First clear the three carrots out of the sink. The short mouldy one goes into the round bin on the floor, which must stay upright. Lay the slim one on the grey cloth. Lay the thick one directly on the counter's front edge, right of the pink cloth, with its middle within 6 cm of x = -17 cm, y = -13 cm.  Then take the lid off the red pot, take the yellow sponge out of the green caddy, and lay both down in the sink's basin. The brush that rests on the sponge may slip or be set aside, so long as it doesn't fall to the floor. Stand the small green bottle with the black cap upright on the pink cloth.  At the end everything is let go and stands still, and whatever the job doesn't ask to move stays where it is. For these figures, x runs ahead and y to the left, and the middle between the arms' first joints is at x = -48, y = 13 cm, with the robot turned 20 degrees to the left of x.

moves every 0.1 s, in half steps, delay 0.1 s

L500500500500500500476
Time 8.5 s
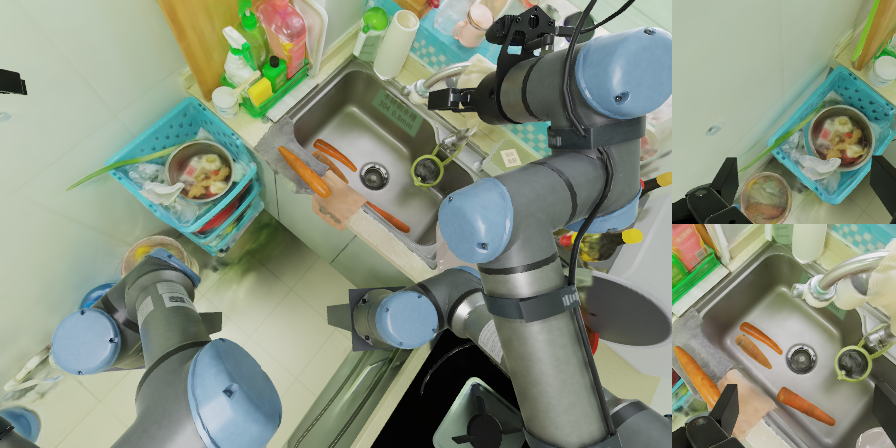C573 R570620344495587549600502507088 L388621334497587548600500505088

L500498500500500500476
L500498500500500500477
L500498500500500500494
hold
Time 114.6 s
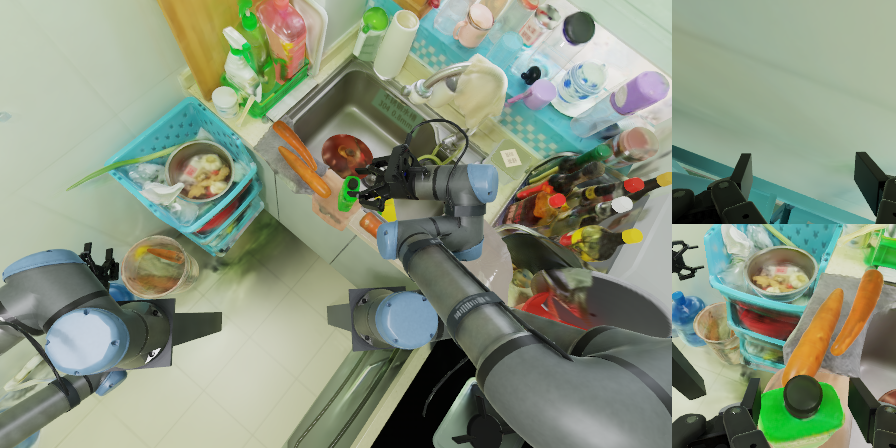C573 R537687332429567523531500595061 L349780306488511599464407506071

R516476496
R515474494
R516476496
R514474497
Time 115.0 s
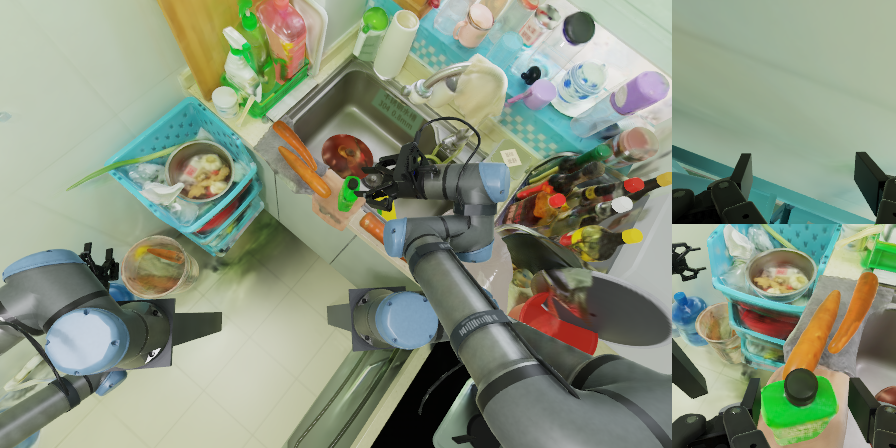C573 R540683331429567523531500595061 L349780306488511599464407506071

R512472497
R510472499
R510472497
R512472497
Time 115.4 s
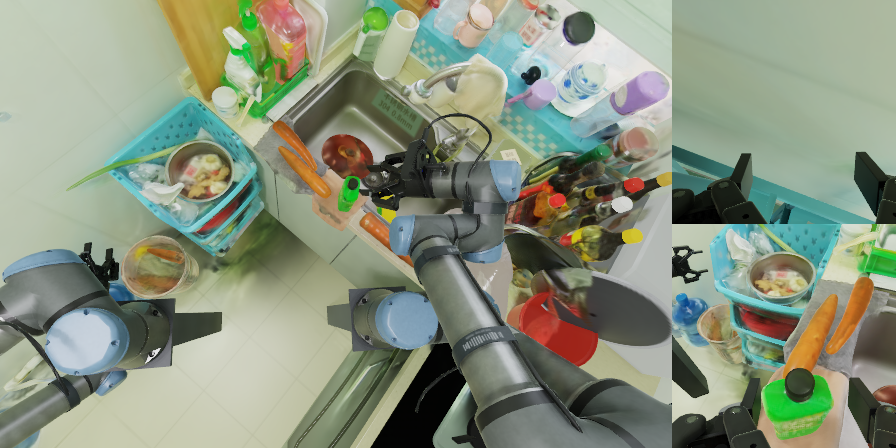C573 R542679330429567523531501595061 L349780306488511599464407506071

R512472497
R508484499
R502494500
hold
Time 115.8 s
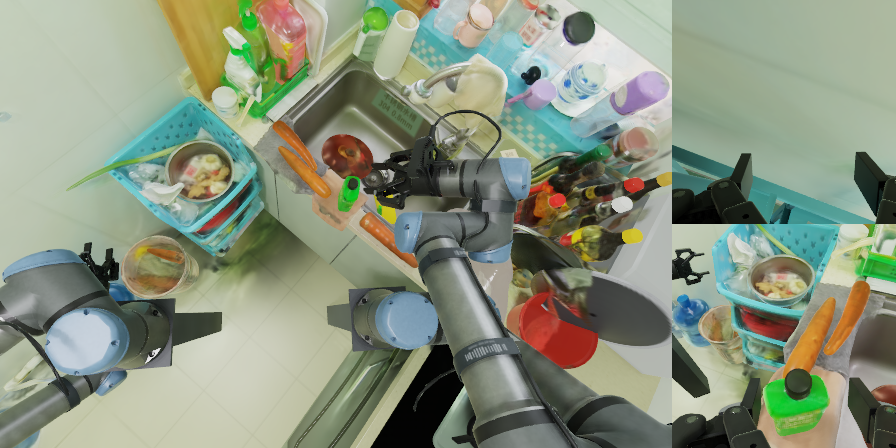C573 R543675330429567523531500595061 L349780306488511599464407506071

hold
hold
hold
hold
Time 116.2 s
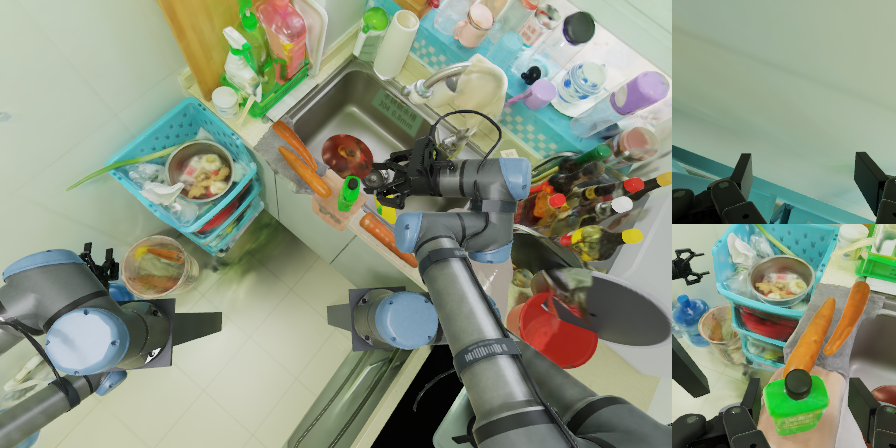C573 R543675330429567523531500595061 L349780306488511599464407506071

hold
hold
hold
hold
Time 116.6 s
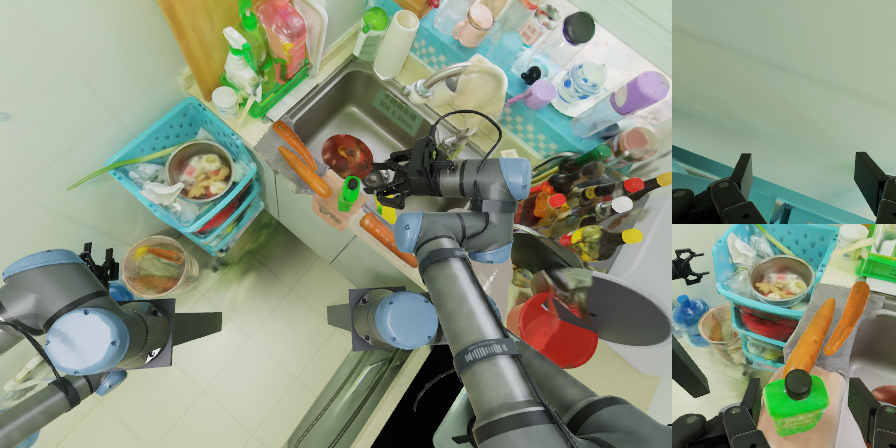C573 R543675330429567523531500595061 L349780306488511599464407506071

hold
hold
hold
hold
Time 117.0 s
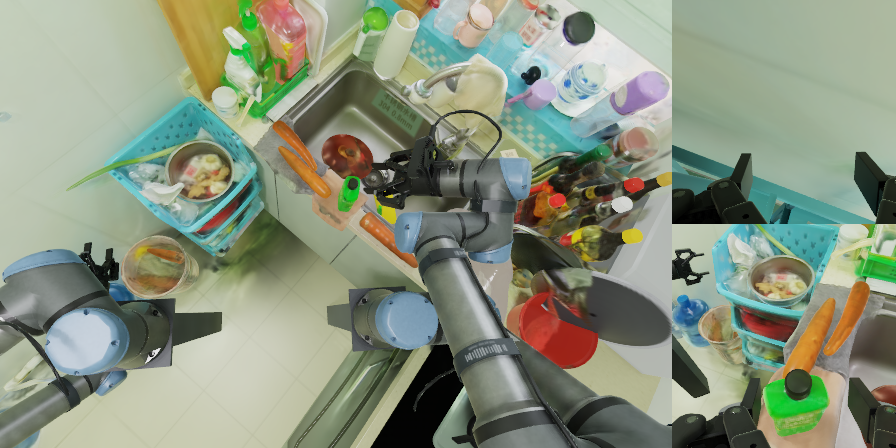C573 R543675330429567523531500595061 L349780306488511599464407506071

done
